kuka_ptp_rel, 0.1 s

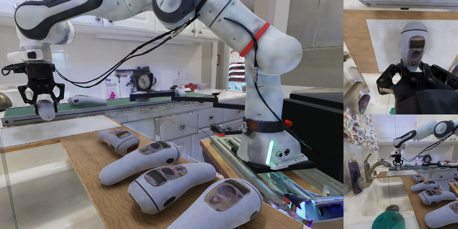R joints -16 49 0 -60 5 106 -134, 725 -186 86, -6 8 -99, -89 -46 2, 54. Camera 400 591 237, -16 -96 -22, -99 17 0

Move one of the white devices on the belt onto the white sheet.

PTP_REL {A1 0.01, A2 0.23, A3 0.02, A4 -0.08, A5 -0.01, A6 0.29, A7 0.00}
GRIP(14.4)
